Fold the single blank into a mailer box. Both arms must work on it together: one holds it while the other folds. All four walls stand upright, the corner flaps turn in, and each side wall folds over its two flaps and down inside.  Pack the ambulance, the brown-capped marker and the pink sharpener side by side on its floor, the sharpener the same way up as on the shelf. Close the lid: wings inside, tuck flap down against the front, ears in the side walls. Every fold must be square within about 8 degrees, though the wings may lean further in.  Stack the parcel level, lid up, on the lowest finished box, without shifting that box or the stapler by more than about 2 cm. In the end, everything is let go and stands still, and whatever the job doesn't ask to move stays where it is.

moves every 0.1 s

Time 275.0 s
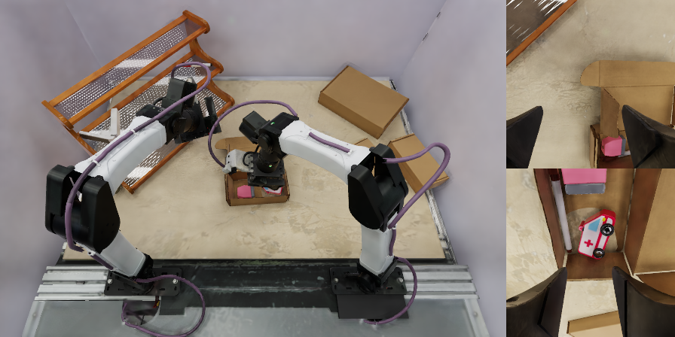C560 R515696350484599498499502600050 L464679384515577562596473511086

R506503503497523498500
R506503502497523498500
R503502501498518499500
R502501500499512499500
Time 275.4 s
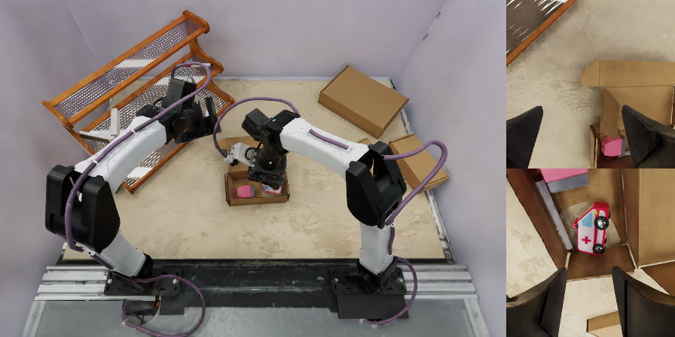C560 R516697351486599498516504599050 L464679384515577562596473511086

R501509499499507499500
R500517499500505500500
R500524499500504500500
R500529499500503500500
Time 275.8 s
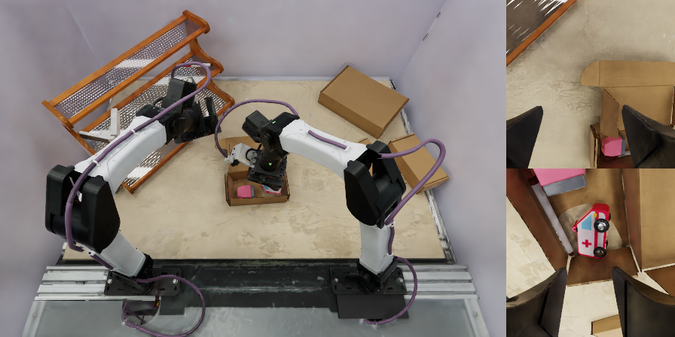C560 R517700351486599498519504598050 L464679384515577562596473511086

R499524500
R498522501
R498519501
R499516500
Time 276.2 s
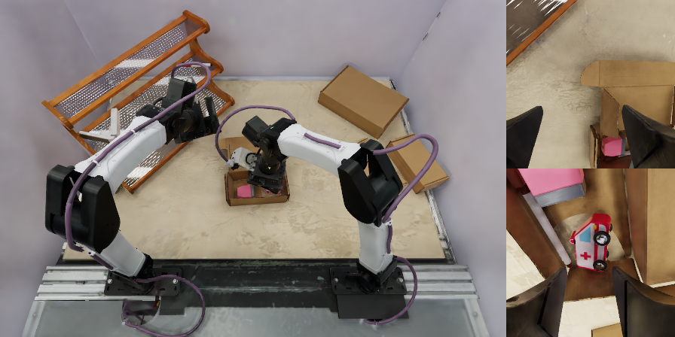C560 R517705351486599498519504598050 L464679384515577562596473511086

R500516499
R500515499
R501515498
R501516498
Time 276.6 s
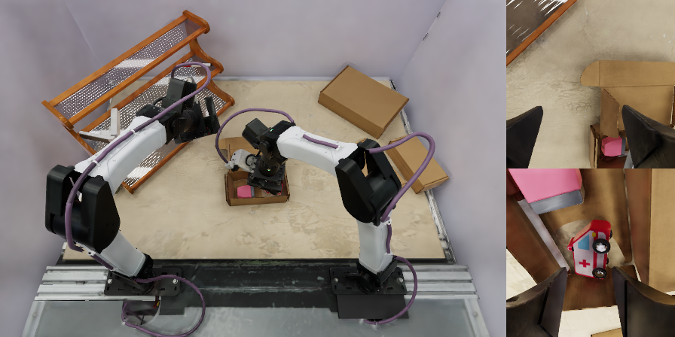C560 R516707351486599499519504598050 L464679384515577562596473511086

R501516498
R501516498
R501513498
R501510498
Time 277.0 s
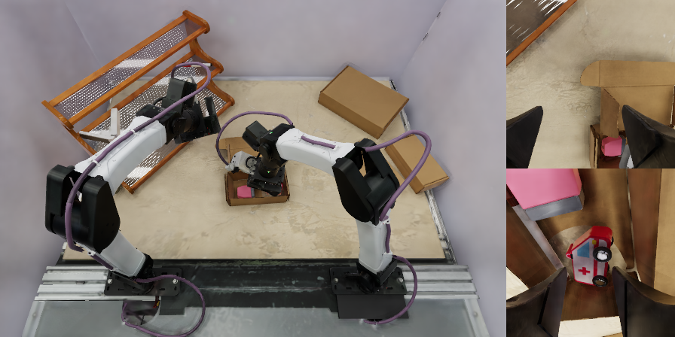C560 R516710351486599499519504598050 L464679384515577562596473511086

R501508498500503500486
R501507498500503500486
R501507497499503500490
R502507497
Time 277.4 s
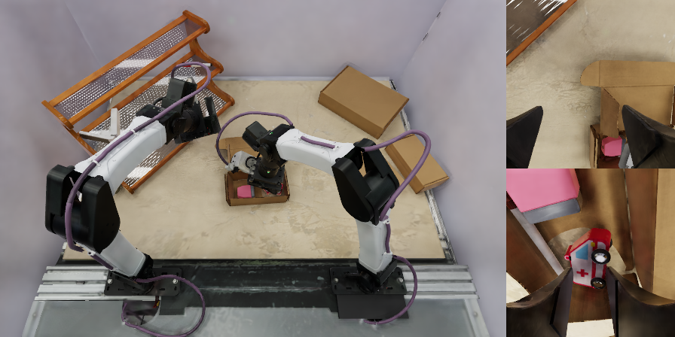C560 R516711351485599499520504598037 L464679384515577562596473511086

R502506497
R501504498
R501503498499501499485
R501503498499500499485
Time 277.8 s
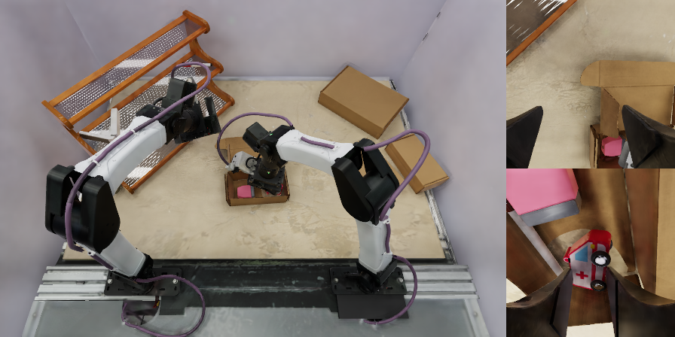C560 R516711351485599500522504598037 L464679384515577562596473511086

R501502498499500499486
R501502498499500499487
R501502498499500499487
R501502498
R501502498
R501502498
R501502498
R501502498
R501502498
R501502498
R501502498
R501502498
R501502498
R501499498
R501496498
R499495499500496499490
R497494499501492499490
R494494501502487500490
R491495502503483500490
R489495504503480500490
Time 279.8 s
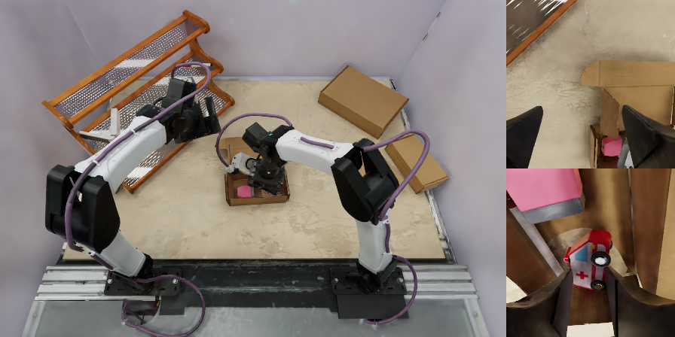C560 R516711351486599499516503599037 L464679384515577562596473511086

R487495504504478500490
R485495504504477500490
R484496505505477501490
R485497504504482501490
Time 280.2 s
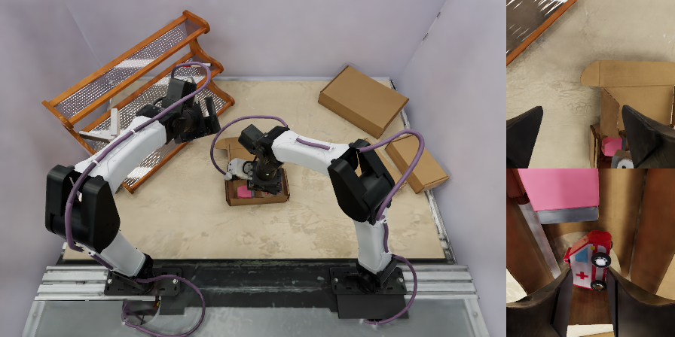C560 R515711351489599498500502600036 L464679384515577562596473511086

R486499504503487502490
R487499504502491503490
R488499504502493503490
R488499504502494503514
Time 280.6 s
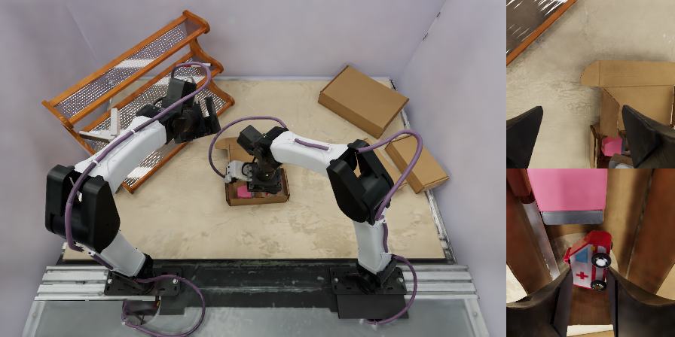C560 R515711351489599498496501600037 L464679384515577562596473511086

R488499504502494503514
R488498504502494503512
R488493504503495504500
R488491505503496505500
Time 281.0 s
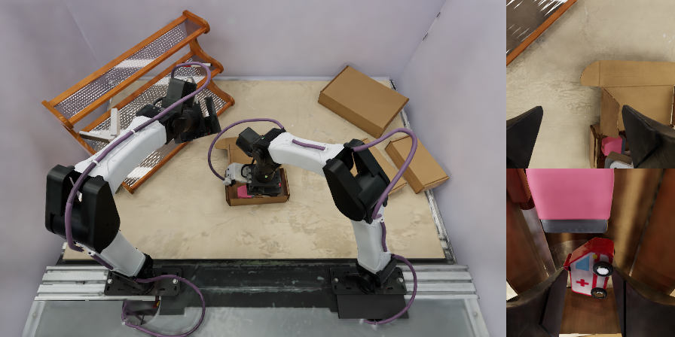C560 R514713351490600497493502600049 L464679384515577562596473511086

R489491505503497505500
R492491504502498504500
R496492503501500503500
R498493502
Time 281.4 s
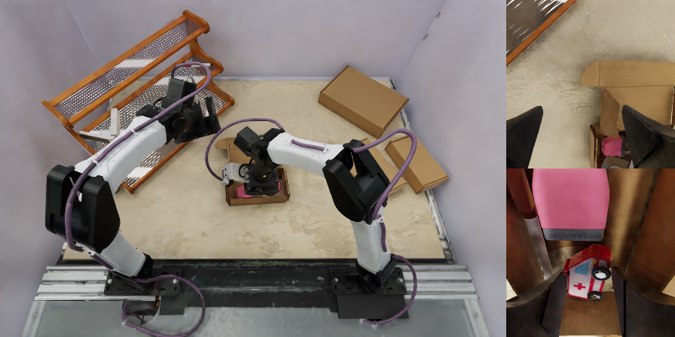C560 R512713352488599498490500599049 L464679384515577562596473511086

R499494501
R500495501
R501484501
R501474501
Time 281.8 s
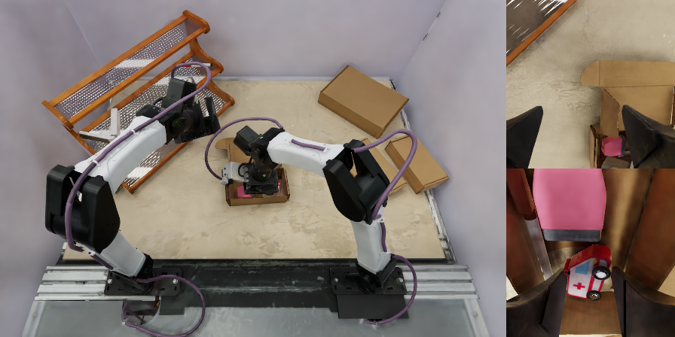C560 R511712353487599499490500599049 L464679384515577562596473511086

R502464500500503502500
R505459497499506504500
R510459494497511509500
R514461493495515512500
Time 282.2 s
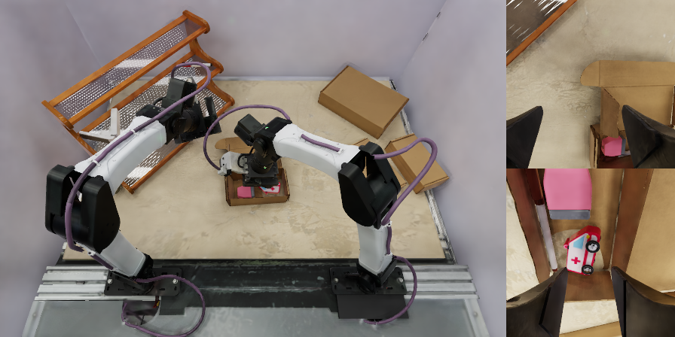C560 R510699354479598502493497600049 L464679384515577562596473511086

R513475495495514509500
R511490493494510504500
R508506489493506500500
R508513488493504497500
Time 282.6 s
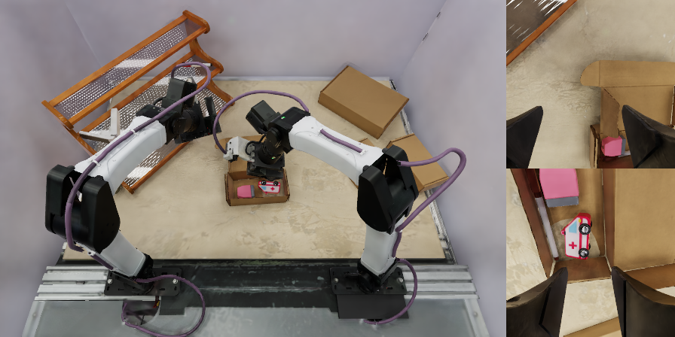C560 R511691355470595504501496600049 L464679384515577562596473511086

R507513489494503497500
R507512489494503497500
R507511491495502497500
R504507494497501498500
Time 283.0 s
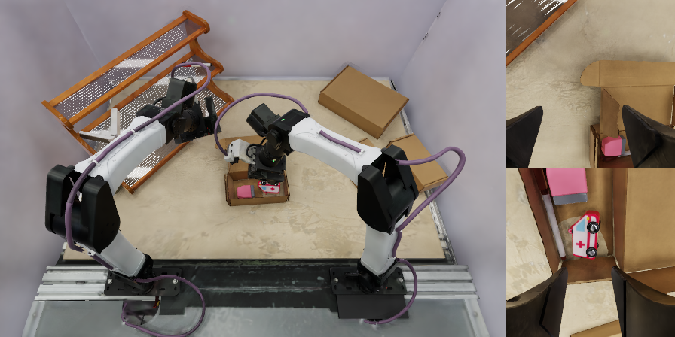C560 R513693353472596501503500600049 L464679384515577562596473511086

R502505497
R501503499
R500502500
hold
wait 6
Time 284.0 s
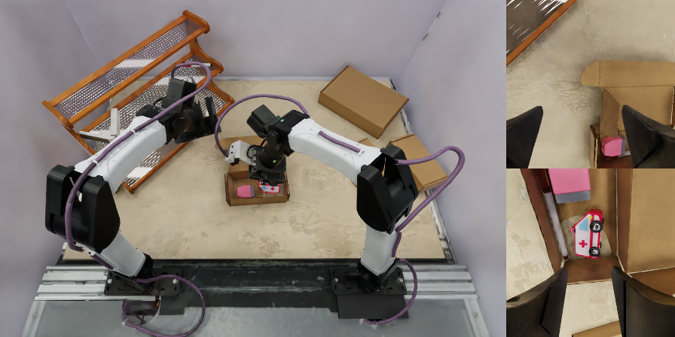C560 R513694352473596500504501600049 L464679384515577562596473511086

hold
hold
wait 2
R507494501501507503506
R515488502502514506506
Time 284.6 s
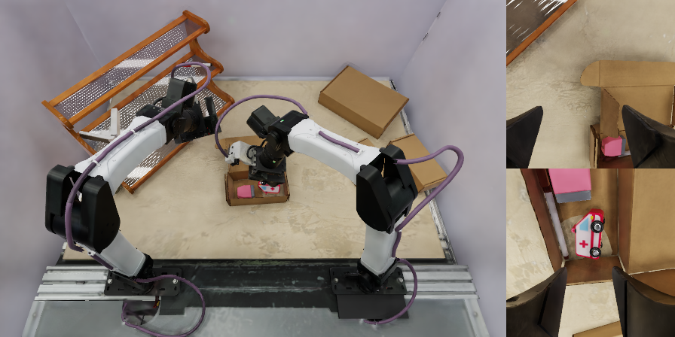C560 R514696351473596499505502600052 L464679384515577562596473511086

R521482502503520510509
R522470506506524514505
R517462511509525516508
R513463512509525517505
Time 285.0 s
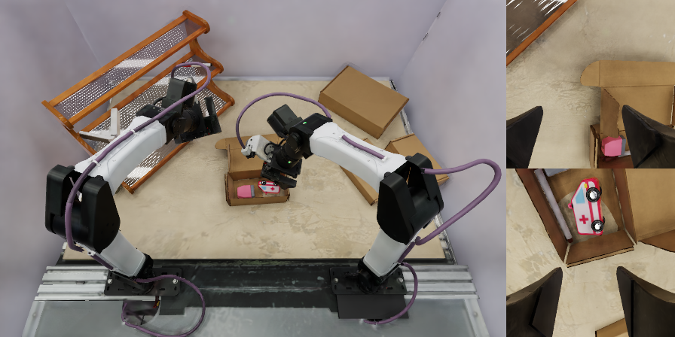C560 R522693351469595505523502597060 L464679384515577562596473511086

R510470515507525516508
R509476517506526515505
R505479523505527514506
R502480526504527513500
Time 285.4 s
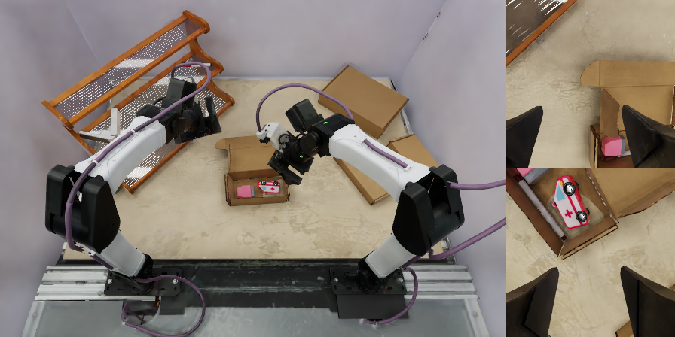C560 R527687354462591518548504587069 L464679384515577562596473511086

R499480531504527513506
R498481534504527513500
R497481537505528513506
R496481540505528512500
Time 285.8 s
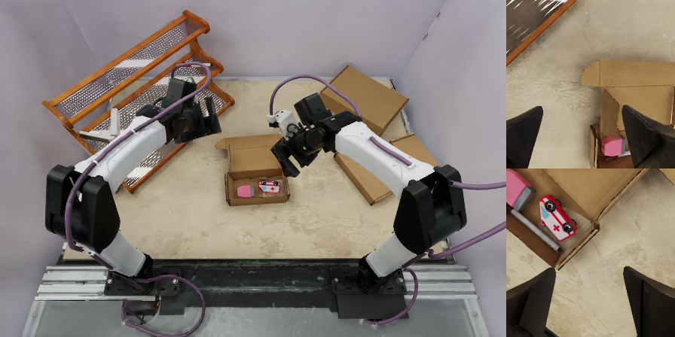C560 R529686359460588526568509573075 L464679384515577562596473511086

R496481543505528512506 L506504502
R497481545505529511500 L511508504500501500500
R499481546506529511506 L516512507
R500481546506530510500 L520515509
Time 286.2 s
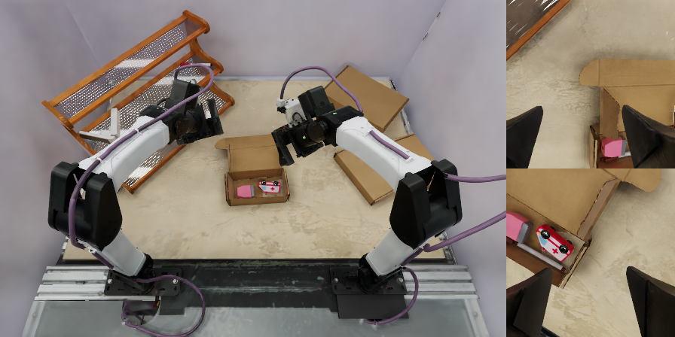C560 R528685367460585534582517554082 L466682384515579560596474511086

R500481547506530510506 L522513511
R500483547506530510500 L522510513503501500500
R498487549507530509500 L521507514504501499500
R497490548508528507500 L520504515505501499500
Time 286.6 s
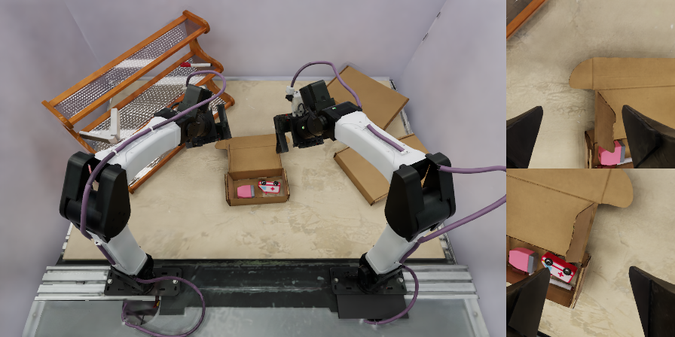C560 R528685375464583542592524532086 L471689385515580558596475510086

R496490544509524506500 L517500515505500498500
R496490541510520505500 L513495514505500498500
R495488536511517504500 L510492512505499498500
R494487534511514503500 L507490511505499499500
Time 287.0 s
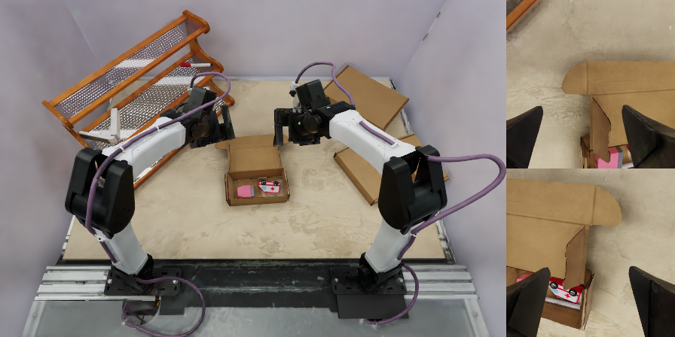C560 R527688381469582548595526516086 L473690386515580558596474510086

R494487532511512503500 L506490509505500499500
R495486531511511502500 L507491509504500499500
R494486529510510502500 L507491508504500499500
R494486528510509502500 L506492507504500499500
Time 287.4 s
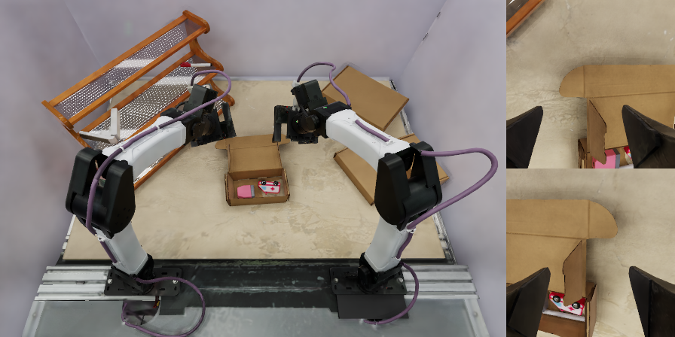C560 R527690385473582551596526509086 L474688388516578560596474509086

R493486528510509502500 L504496505
R495485525510508502500 L501499502
R496484522510506502500
R496482520510505502500
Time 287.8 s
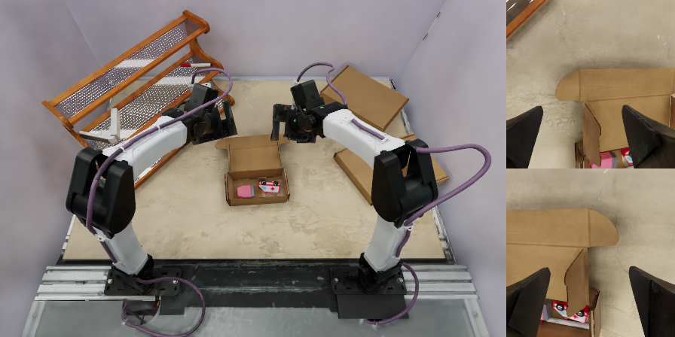C560 R526691387474581553596527506086 L475688389516577562596473509086

R497482519509504501500
R498482518509504501500
R498483517509503501500
R498484515508503501500
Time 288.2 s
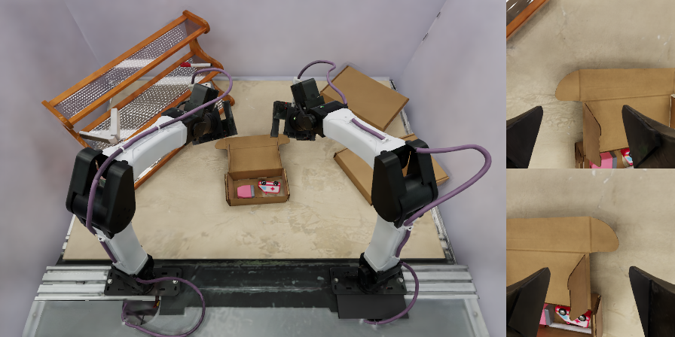C560 R526689389475579556596527505086 L475688389516577562596473509086

R498488511506502501500
R499491507504501500500
R499495503
R500498500
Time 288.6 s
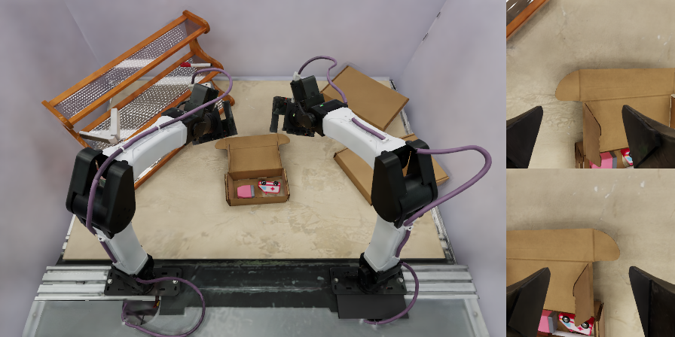C560 R525687392476576560596527504086 L475688389516577562596473509086

hold
R500500498
R500500498
R500500498
hold
R500500498
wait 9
R503511504499499507500 L497512503500500493500
R506521509498498514500 L494522507501500486500
R506531511498498516500 L494532508501500484500
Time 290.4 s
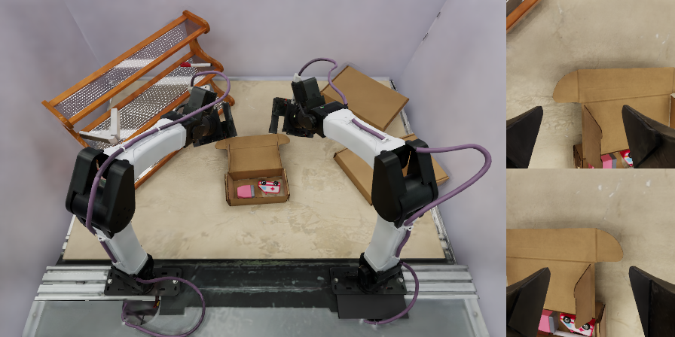C560 R526689392471575559595531506086 L474692388520576561594468509086

R506537513499498517500 L494533509501500484500
R499538512500498512500 L503526510503501488500
R492540508500498509500 L509521509504502491500
R491531505499498506500 L510511506504503494500
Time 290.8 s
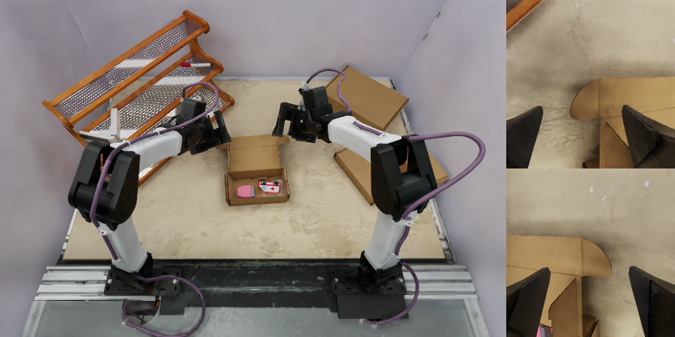C560 R527698394465573559591540505086 L471702390525575561591461511086

R494521504500499504500 L507504505504502495500
R491512502500499504500 L510499502503502496500
R487510499500499503500 L514497500503501497500
R484512496 L518498497
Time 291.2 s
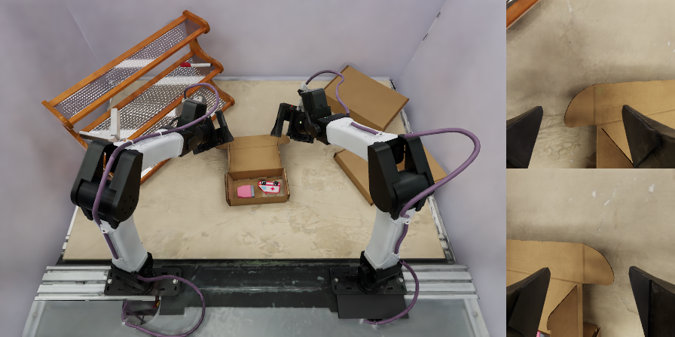C560 R526698396463571560591542506086 L474702391527573563590458510086

R482512494 L521500496
R481513493 L520500497
R483513495 L517499499
R490513498 L511497502
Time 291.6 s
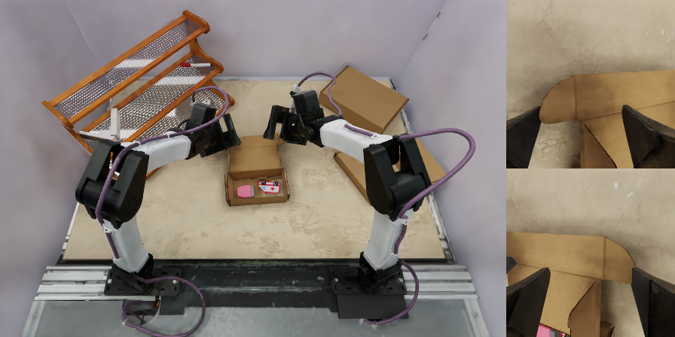C560 R520698393460571558590543509086 L479704389529574561590457509086

R496513501498503500500 L507494504
R501510502499503499500 L504490505502499501500
R503507501499502497500 L502487504
R503504500499502496495 L502484502502500503495
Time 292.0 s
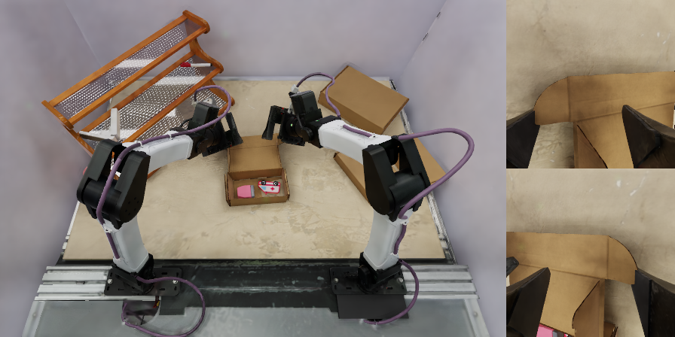C560 R519698393461571559590543507086 L480702390528573562590458509086

R503500499499501495495 L500485498500500504495
R502497499499501492491 L500485496499500508491
R501493500501501489495 L501483496500501511494
R501492502502501485491 L501483497500501515491
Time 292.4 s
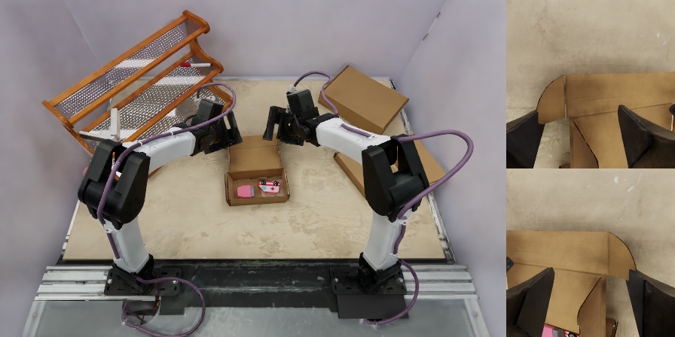C560 R519697392466574558592538506077 L481700390523575562592463510076

R501495501502500481494 L500486497499501519494
R503501502502500479492 L497494498498501521493
R505509504501501478500 L494504499497500522500
R508518503499502481500 L491512496496500519500
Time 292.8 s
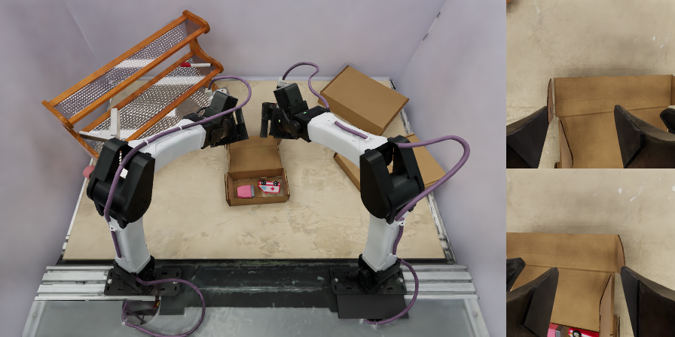C560 R516692393476575562597524509068 L484696391513577563597476509069

R510525502497502480500 L490514495496500520500
R510526502497502479500 L491510497497500520500
R508521503499501482500 L494504500498500517500
R507516503499501487500 L494501499499501513500
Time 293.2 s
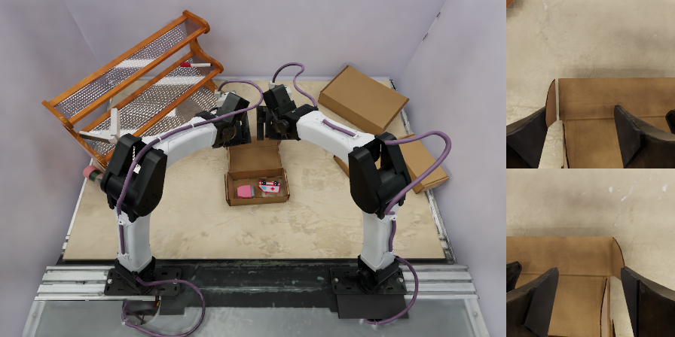C560 R516695393487578561599510508068 L484700391502579561599490509069

R509514501499501491500 L491500497499500509500
R509512502499501493500 L490499496499500507500
R507512503499501495500 L493499497499500505500
R507511503499501495500 L494499497499501504500
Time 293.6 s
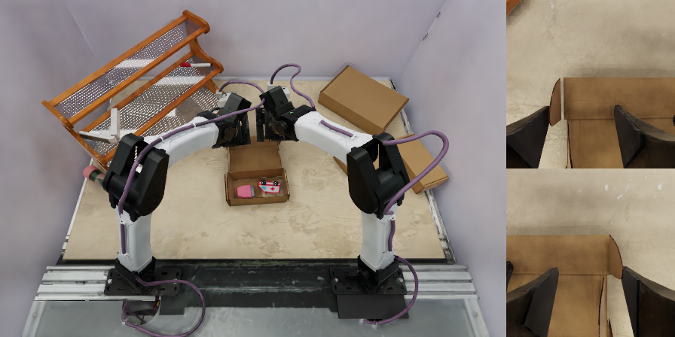C560 R516696393490578562599506508068 L483700391499580560599494510069

R506511503498501496500 L496498498499501503500
R503507501 L498497499
R501503501 L499497500
L500498501
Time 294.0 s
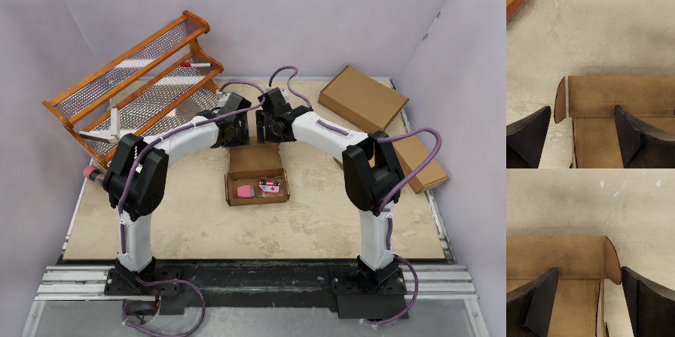C560 R517699393493580560600503508068 L482700390497580560600497509069

R500498501
L501498501
L501498501
hold
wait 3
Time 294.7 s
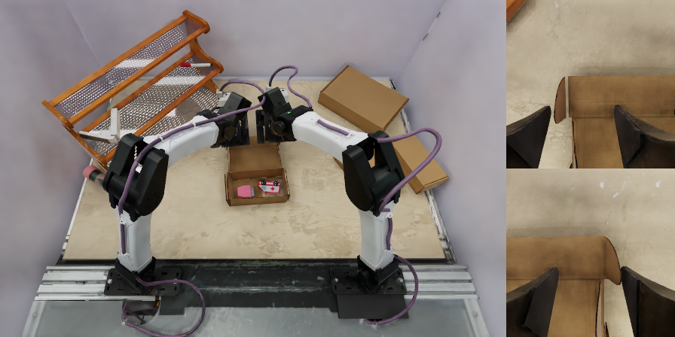C560 R517699393493580560600503508068 L482700390497580560600497509069

R500499500500500500490 L499500500500500500489
R502499501501500500490 L498500501500500500489
R503500501501500499486 L497500501500500501486
R504500502501500499493 L495501501500500501493
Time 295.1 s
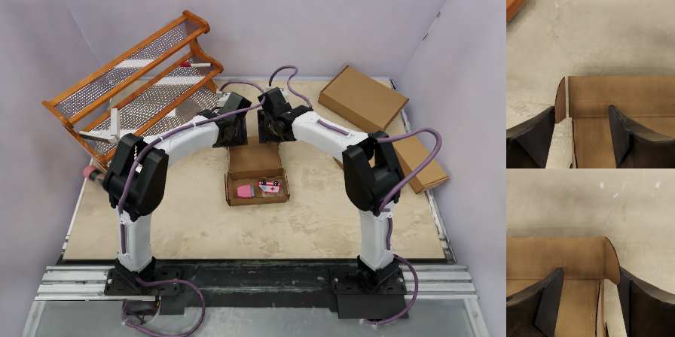C560 R517699393493580560600502508055 L482700390497580560600498508054

R505501502501500499488 L494501502500500502489
R506501503501500499493 L493501502500500502493
R507501503501500498488 L493501502500500502489
R508501504501501498493 L492501502500499502493
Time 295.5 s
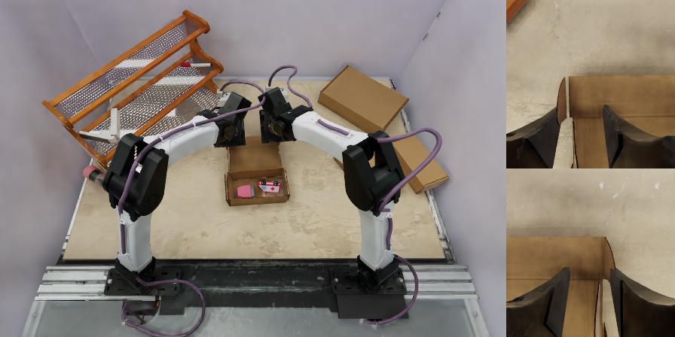C560 R518699393493580560600502509042 L482700390497580560600498507042

R509501504501501498489 L492502502500499502489
R509501505501501498493 L491502502500499503493
R509502505500501498488 L490502502500499503488
R509502504500501498492 L490502502500499503492
